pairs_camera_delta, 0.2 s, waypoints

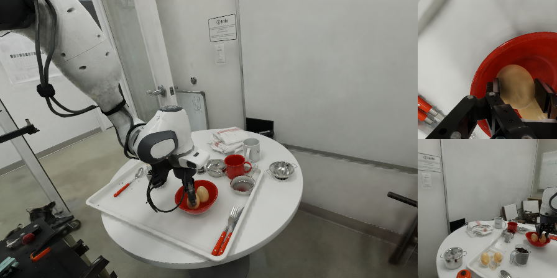R -59 211 733, 14 87 46, -27 -42 87, 41. Camera 585, -14 -88 -46

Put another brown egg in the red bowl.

position x=+11 y=+5 z=+8 rotation rx=-0.3 ry=+0.2 rz=-0.3 grip=+17
